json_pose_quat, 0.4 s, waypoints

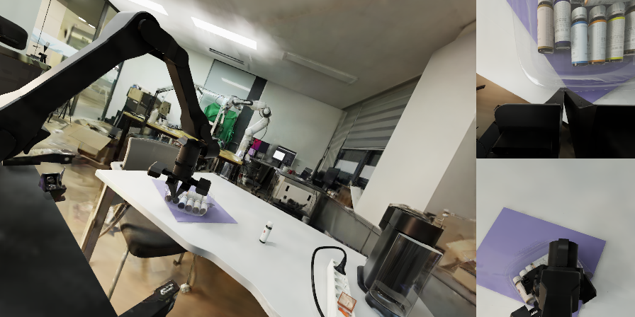R 410 43 54, 18 13 -97, 64 -77 1, 0. Camera -10 -404 305, 83 55 -9, 54 -75 39
{"arm": {"position": [0.410, 0.043, 0.054], "rotation": [0.032, -0.934, -0.337, -0.110], "gripper": 0.000}}

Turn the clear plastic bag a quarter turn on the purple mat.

{"arm": {"position": [0.414, 0.068, 0.054], "rotation": [0.031, -0.956, -0.273, -0.105]}}
